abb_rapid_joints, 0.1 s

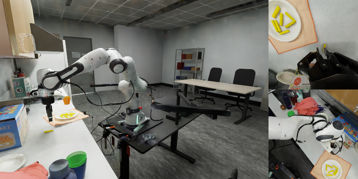R joints 32 38 -58 -103 37 119 -28, 609 -194 212, 0 1 -100, 22 97 1, 28. Camera 811 850 612, -68 -70 -21, -71 70 0
MoveAbsJ [31.8,37.7,-58.3,-103.0,37.4,118.8,-27.9], vmax, fine, tool0;
g_MoveTo 28.3;

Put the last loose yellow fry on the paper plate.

MoveAbsJ [32.0,40.1,-57.2,-100.4,38.4,118.6,-24.5], vmax, fine, tool0;
g_MoveTo 32.3;
